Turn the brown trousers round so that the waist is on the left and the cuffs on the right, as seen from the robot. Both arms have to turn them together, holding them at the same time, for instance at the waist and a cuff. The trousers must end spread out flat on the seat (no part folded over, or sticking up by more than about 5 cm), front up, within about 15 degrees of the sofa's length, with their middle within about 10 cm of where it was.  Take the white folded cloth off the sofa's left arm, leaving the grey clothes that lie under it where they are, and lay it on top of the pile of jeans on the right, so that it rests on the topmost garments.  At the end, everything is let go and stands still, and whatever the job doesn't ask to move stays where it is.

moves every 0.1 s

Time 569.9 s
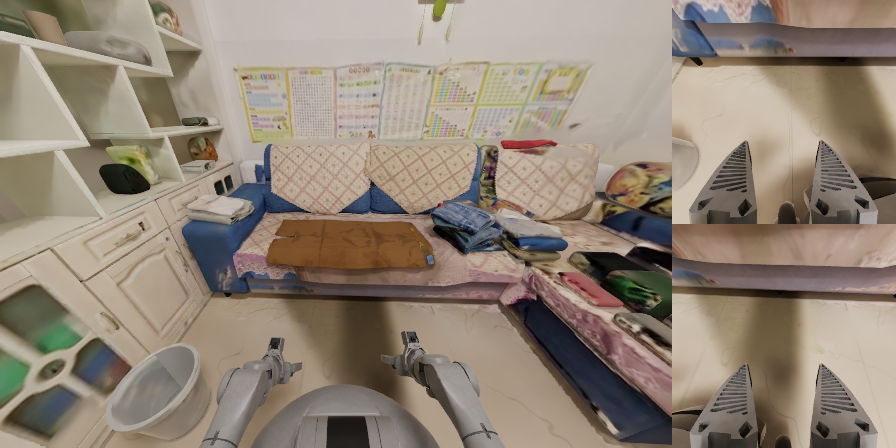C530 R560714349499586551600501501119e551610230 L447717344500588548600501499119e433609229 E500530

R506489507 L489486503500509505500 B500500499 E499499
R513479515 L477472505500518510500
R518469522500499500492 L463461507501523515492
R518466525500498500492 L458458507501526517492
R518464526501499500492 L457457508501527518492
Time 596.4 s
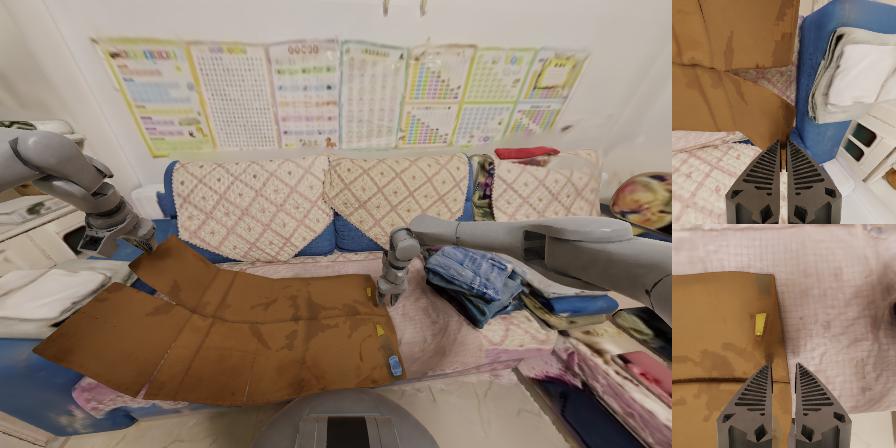C530 R554668379500599514600499504042e603559308 L347601380465583543407466490009e385522268 E500530

hold
hold
R500500502
R500501502
R500502502
R500503501e500492503
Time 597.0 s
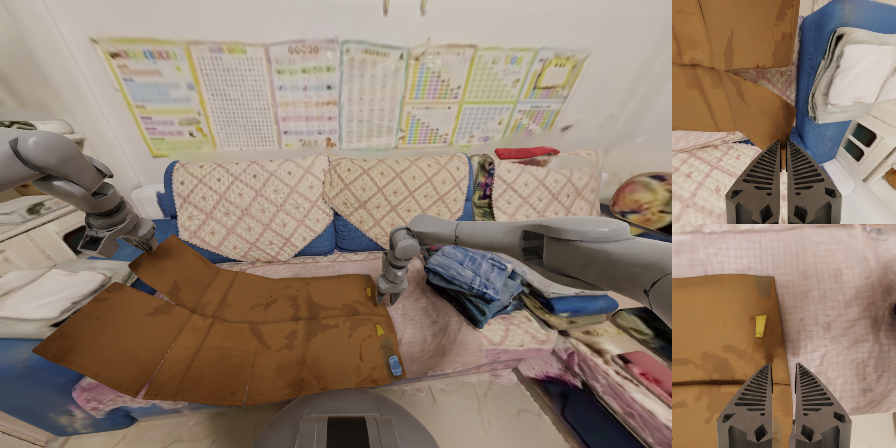C530 R554669379500599514600500503042e603559309 L347601380465583543407466490009e385522268 E500530

R501503501500499500500e500490504
R501499505
R501500504
R502503501500499499500
R502504501
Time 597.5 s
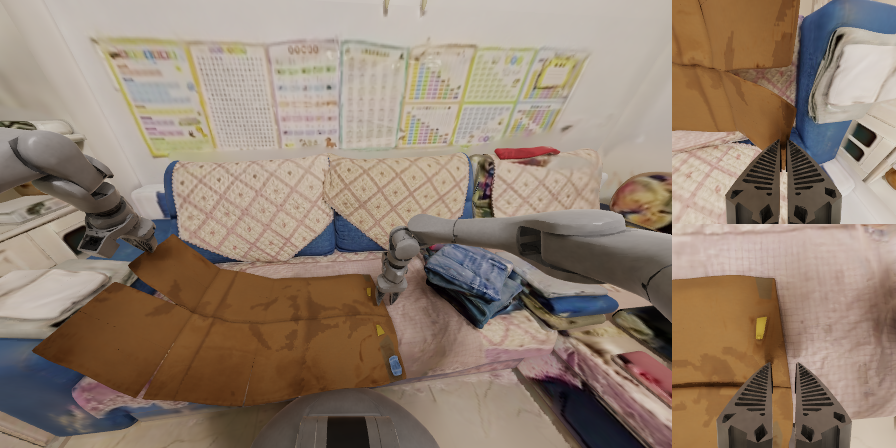C530 R554669381499599515600500504042e602556310 L347601380465583543407466490009e385522268 E500530

R502504500e500493503
R503505499500498500500e500492503
R500500504
R502501504
R503503501
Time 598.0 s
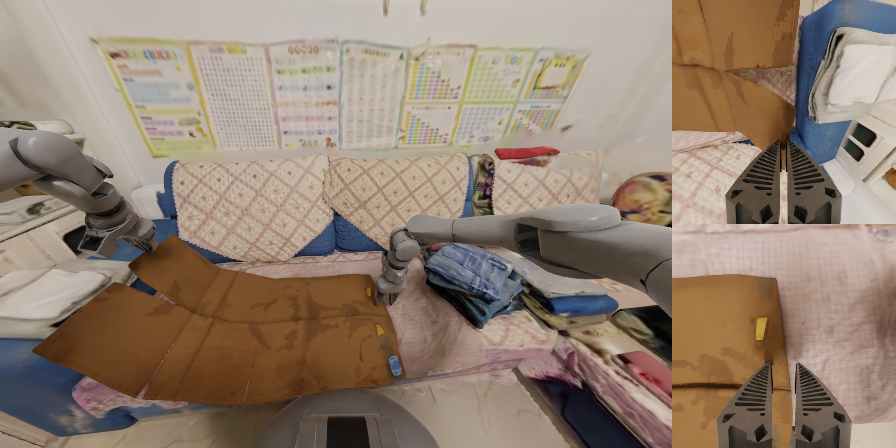C530 R554670381498599515600501505042e602555311 L347601380465583543407466490009e385522268 E500530

R503504500
R502505498
R502505498
R503506497
R503507496e499497502
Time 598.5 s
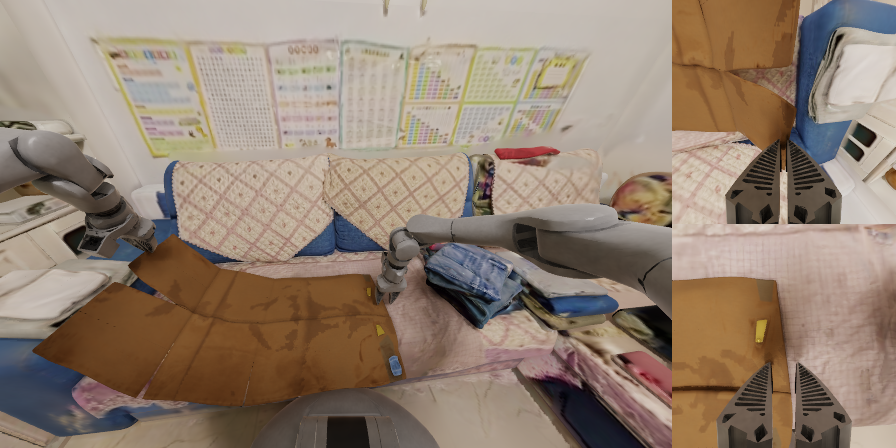C530 R554671382499599515600500505042e601555311 L347601380465583543407466490009e385522268 E500530

R503508496e498497502
R500502501
R500503501
R501504499
R502505498
